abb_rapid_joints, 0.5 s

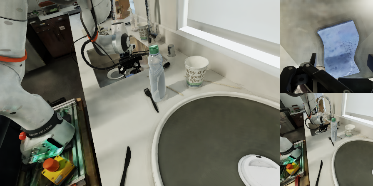R joints -1 39 29 -122 -41 151 -23, 465 291 -129, -1 -1 -100, -99 12 0, 87. Camera 283 -482 415, 20 71 -67, 89 -41 -18
MoveAbsJ [-0.6,38.6,29.3,-121.9,-41.2,151.0,-23.0], vmax, fine, tool0;
g_MoveTo 87.5;

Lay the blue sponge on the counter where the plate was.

MoveAbsJ [2.4,43.2,25.4,-120.0,-44.3,154.6,-19.5], vmax, fine, tool0;
g_MoveTo 83.2;
